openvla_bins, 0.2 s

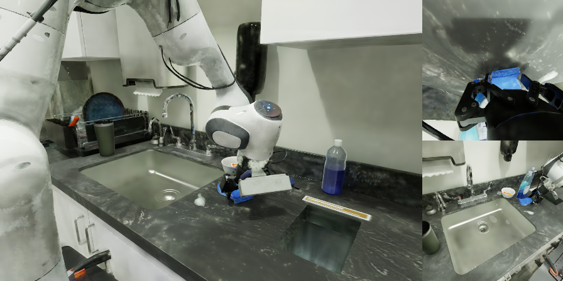R 97 177 803, -10 72 68, -98 7 -21, 88. Camera 405, -1 -96 -28

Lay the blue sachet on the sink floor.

128 128 128 128 128 128 255
